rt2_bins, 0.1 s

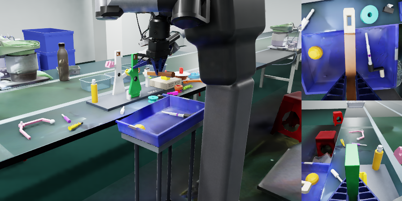R 405 77 178, -2 97 -25, 100 2 0, 12. L 235 85 179, 11 -5 -99, -9 -99 4, 16. Camera -569 1004 473, 64 -69 -33, -73 -68 1

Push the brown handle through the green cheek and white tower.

0 128 128 128 128 128 128 255 137 123 139 129 119 134 255
